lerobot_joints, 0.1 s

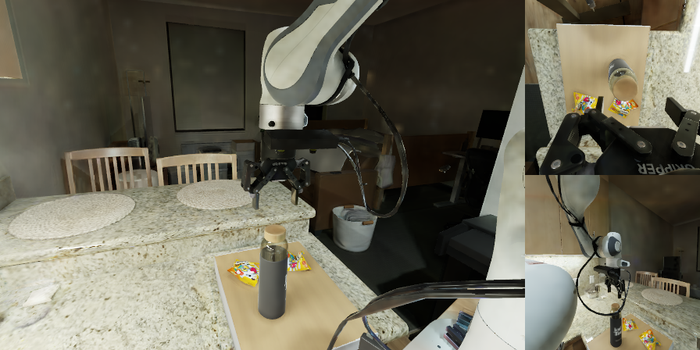R joints 26 -16 -16 -152 -4 138 29, 401 79 210, 0 2 -100, 25 97 2, 89. Camera -4 403 443, 78 -55 -30, -57 -82 2
{"j1.pos": 25.5, "j2.pos": -16.3, "j3.pos": -15.5, "j4.pos": -152.4, "j5.pos": -4.1, "j6.pos": 137.6, "j7.pos": 29.1, "grip.pos": 100}

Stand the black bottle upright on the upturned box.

{"j1.pos": 24.8, "j2.pos": -15.1, "j3.pos": -15.0, "j4.pos": -151.2, "j5.pos": -5.7, "j6.pos": 137.3, "j7.pos": 30.6, "grip.pos": 100}
